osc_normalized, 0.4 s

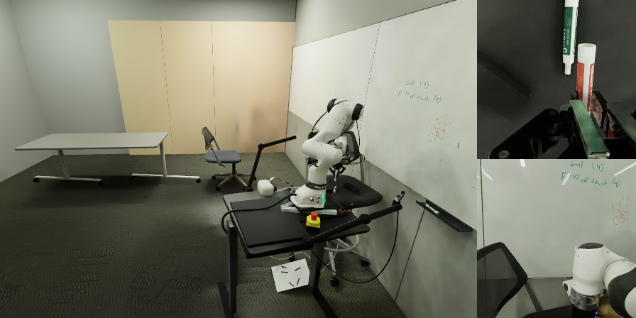R 403 354 -12, 3 1 -100, -77 64 -1, 15. Camera -825 -1224 824, 23 91 -35, 97 -24 0

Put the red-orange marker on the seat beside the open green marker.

[-0.105, 0.371, -0.158, 0.006, 0.009, -0.005, 0.99]
